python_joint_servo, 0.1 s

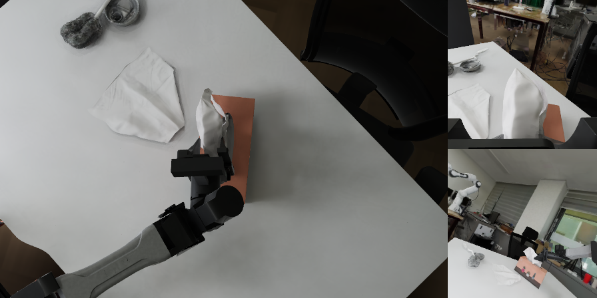R joints -10 148 120 -8 -54 -38, 640 10 175, 62 71 -34, 78 -61 14, 45. Camera 588 -94 1220, 6 7 -100, 76 -64 0
arm.servo_j([-0.176, 2.576, 2.100, -0.136, -0.944, -0.659])
arm.gripper.move(0.045)

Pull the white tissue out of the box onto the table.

arm.servo_j([-0.181, 2.555, 2.170, -0.230, -0.966, -0.681])
arm.gripper.move(0.039)
